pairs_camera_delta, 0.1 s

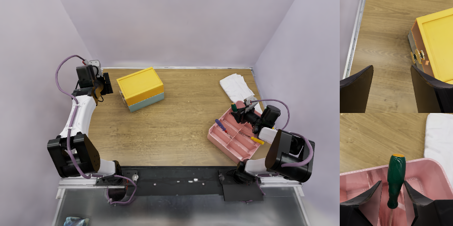R 373 -11 893, -45 -56 70, 85 -50 16, 34. L -346 -130 820, -16 -40 90, 98 -16 10, 60. Camera 854, 0 -50 -87

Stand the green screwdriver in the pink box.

R: position x=+0 y=-6 z=-13 rotation rx=-2.0 ry=-0.7 rz=+0.8 grip=+1 | L: position x=+0 y=+0 z=+0 rotation rx=-0.1 ry=+0.0 rz=+0.0 grip=-1
